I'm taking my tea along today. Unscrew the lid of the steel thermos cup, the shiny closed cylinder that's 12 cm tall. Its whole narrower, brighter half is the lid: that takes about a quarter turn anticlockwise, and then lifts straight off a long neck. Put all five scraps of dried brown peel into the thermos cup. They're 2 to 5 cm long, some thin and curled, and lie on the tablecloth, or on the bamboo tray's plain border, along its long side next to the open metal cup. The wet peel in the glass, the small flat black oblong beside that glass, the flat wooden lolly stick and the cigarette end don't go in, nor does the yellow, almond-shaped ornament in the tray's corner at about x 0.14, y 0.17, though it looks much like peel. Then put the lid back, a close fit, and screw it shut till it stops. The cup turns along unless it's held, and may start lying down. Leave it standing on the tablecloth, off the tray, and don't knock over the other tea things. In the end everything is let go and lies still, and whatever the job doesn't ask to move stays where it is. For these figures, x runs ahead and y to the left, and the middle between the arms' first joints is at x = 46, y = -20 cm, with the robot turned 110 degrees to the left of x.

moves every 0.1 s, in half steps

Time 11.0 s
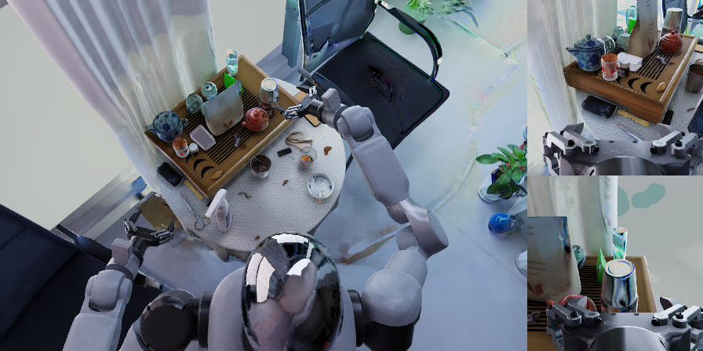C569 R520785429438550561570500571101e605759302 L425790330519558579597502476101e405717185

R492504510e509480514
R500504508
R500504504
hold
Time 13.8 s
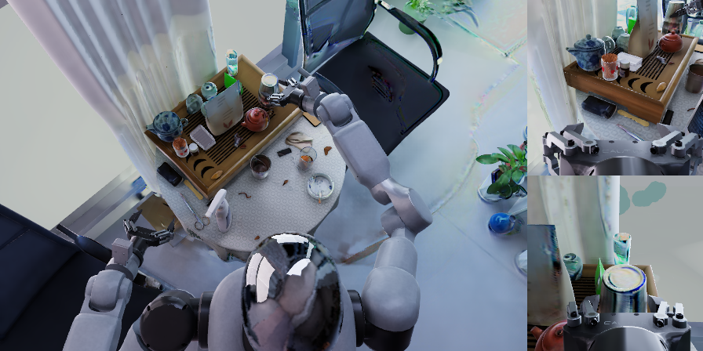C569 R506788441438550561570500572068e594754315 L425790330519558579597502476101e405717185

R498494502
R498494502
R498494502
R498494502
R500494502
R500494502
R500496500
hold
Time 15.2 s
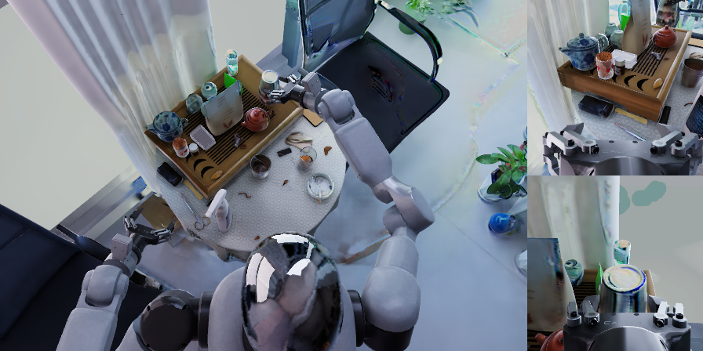C569 R507781440438550561570500571068e596752315 L426790331523561576595504468101e401716188

R504432462504500502490 L493506516494522510500
R504444448 L491506516493522512500
R502470464e537486486 L492502510496512508500
R500474460502500504490e545484482 L496504508496512506500
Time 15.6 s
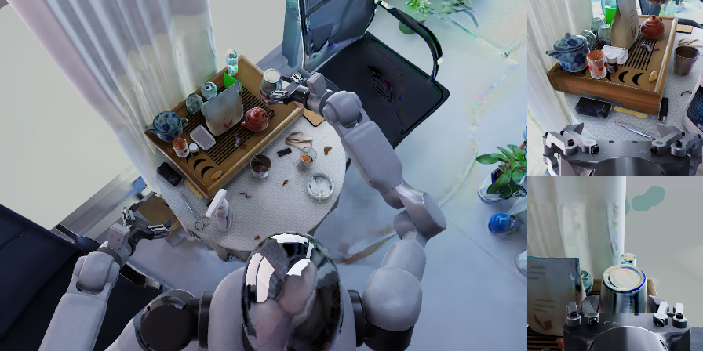C569 R508771433438548562571501571068e603752311 L425791333528565571590508457101e393715195

R509478444 L498508510494518508500
R505474428502498502490 L493506516492522510500
R498482450 L494504510494514508500
R500488448502498502490e543482474 L495504512496512508500
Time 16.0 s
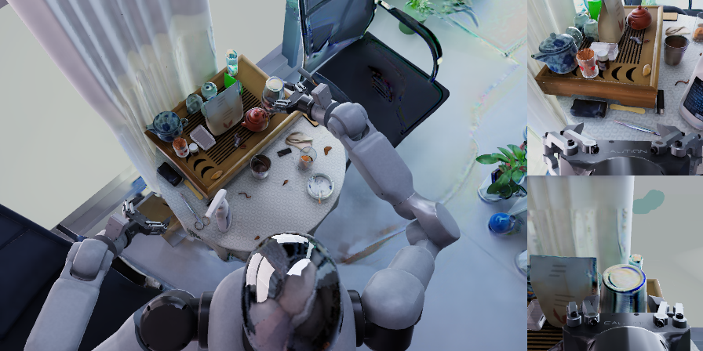C569 R509766422437546562571501571068e610751304 L425792336533570564583511446101e387713203

R503490434e554476466 L501506512494518508500
R506490424502496500490 L501504518492522510500
R495492444 L497502512496514508500
R500502446 L499502514496512506500
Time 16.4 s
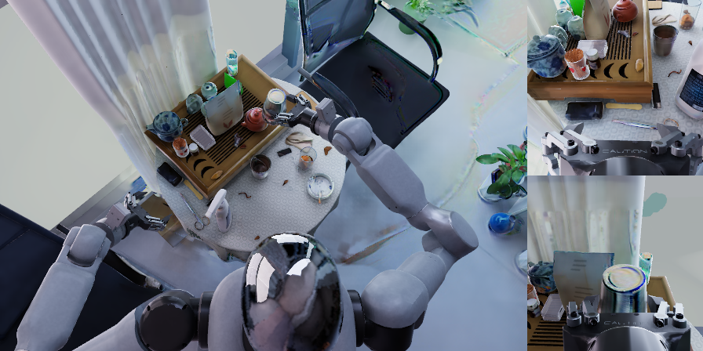C569 R510764410436545562570501572068e619748298 L425793338536574556575512435101e381710211

R501504436502498500490e544474466 L505504514492518508500e469478555
R500506422e552464460 L505502522492522510500e467474567
R499506444 L503502514496514506500
R495508444500494500490 L503502514494512506500
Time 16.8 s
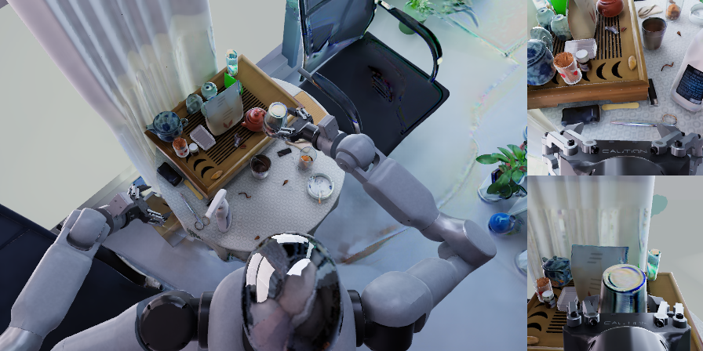C569 R511764398435544562569500573068e626744291 L427793341539579548566512426101e376707222

R497518434e534476466 L511502515492516508500
R500524424498496502490e538470462 L513498525494520510500
R497516444 L507500514496514506500
R496522448500494498490 L509500516494514508500
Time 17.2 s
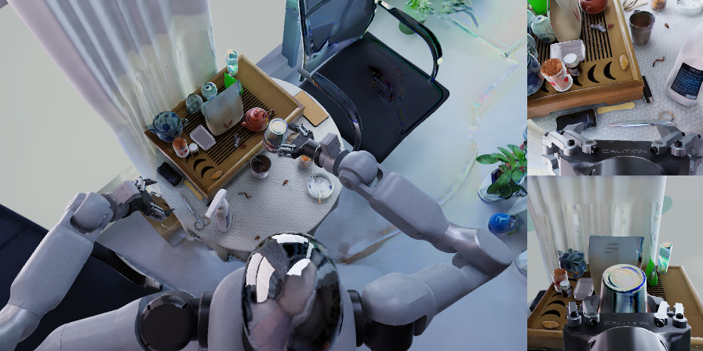C569 R511767387433544560567501574068e632740285 L429794344540583539557511418101e373705232

R497526438500494498490 L513502519492518508500
R498536424498494500490 L519496527492522510500
R496526448 L509500518496512506500
R496530452498494498490e515482481 L515498521496514506500
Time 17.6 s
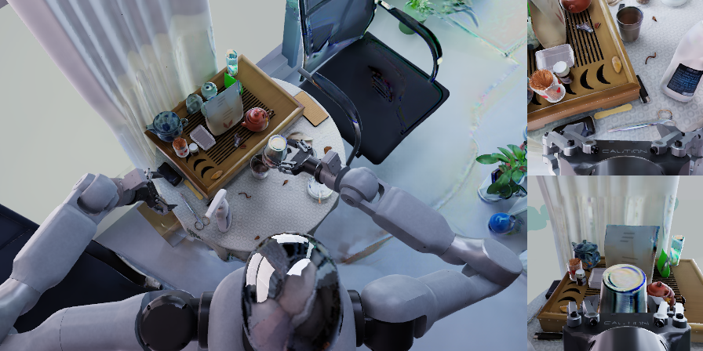C569 R510772376431544558565501576068e636737279 L433794347540587530546509412101e371703245

R499536444500494498490e517480479 L519500519492518508500
R499544432498492498490 L525498525492520510500
R496534450498494498490 L513498519496512506500
R496536456498494498490 L517498517496514506500
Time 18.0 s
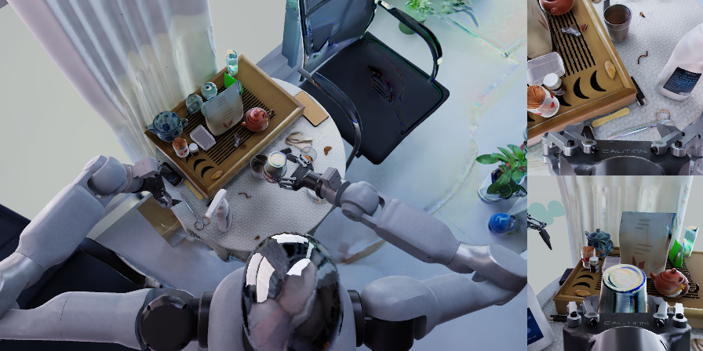C569 R510778366429545555562500579068e638734274 L437794351539590521535507406101e371700258

R498544450498494498490 L525498519494518508500
R499558438496492496490 L535496526492522510500
R498540456498494498490 L519498519494514506500
R500542460498492498490 L521496521496514506500
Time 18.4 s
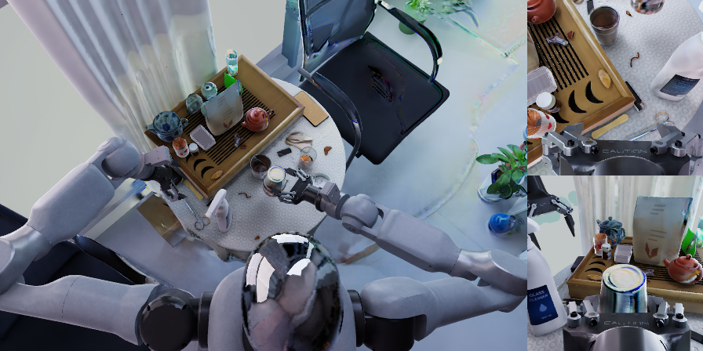C569 R510786357428546552558500582068e640733271 L443793354536592512522503403101e373697271

R502554456498490496490 L529498521494516508500
R504570450496490496490 L541496524494522508500
R503550468496494498490e499512484 L523496517496514506500
R505554474496494496490e495518486 L527496519496516506500
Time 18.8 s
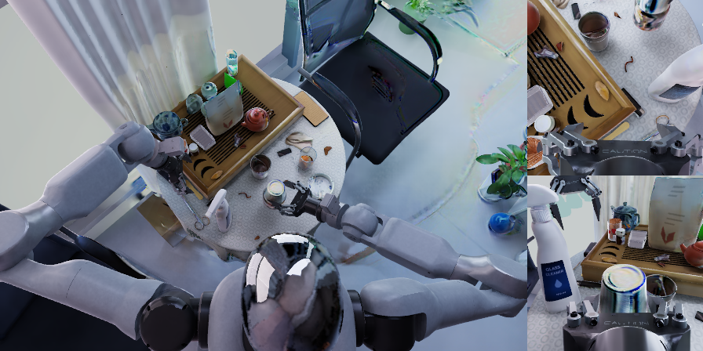C569 R510796349426548547553499585068e640734268 L449793358533594503510500401101e377693285

R503562474498492496490 L541496522494522508500
R505566472496492496490 L547496524494522508500
R503554482 L551496524494524508500
R502540494 L559496523494528508500
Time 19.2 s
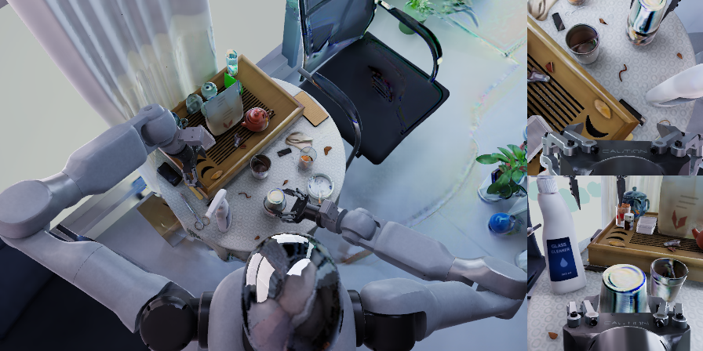C569 R510806346425549543549499587068e639737268 L459792361528596493493495400101e385690300

R500530494 L551496518496522508500e555472571
R502524496 L551498514498520506500e555472563
R500518496 L559498513498526506500
R500516496 L558498509496524506500
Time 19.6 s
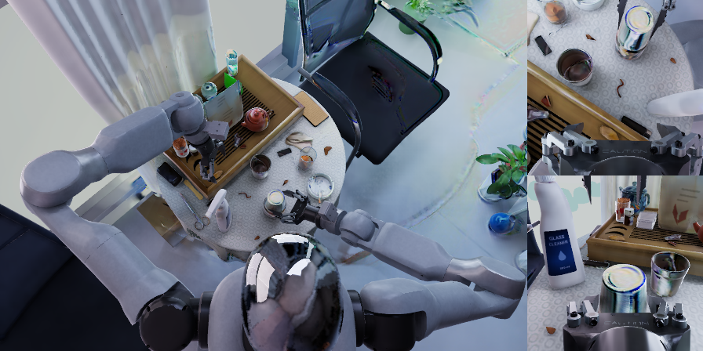C569 R510809346425550543549499587068e638738268 L471791364522597486476492403101e397685314

R498512494500500500524 L556498507498522504500
R500508496500500500524 L562500501500526504500
R500506496498500500521 L566498497500526502500
R502508494498500498507 L565500489500524500500
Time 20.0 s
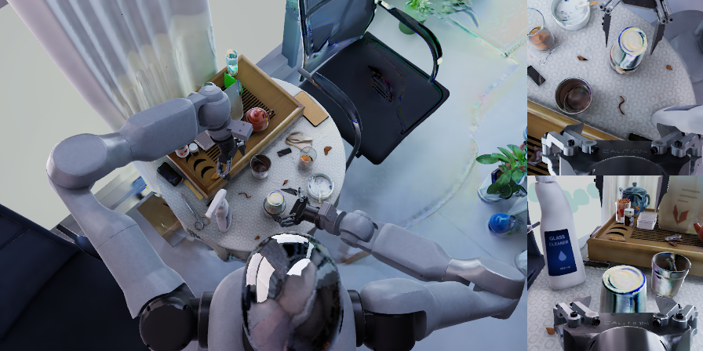C569 R510809346424549544550499587091e638739268 L484791363517597482460491409101e408684322

R502508496 L563502483502524500500
R502508496 L569502477502526500500
R500520496 L568504465504524496500
R500532496 L560506457504522494500
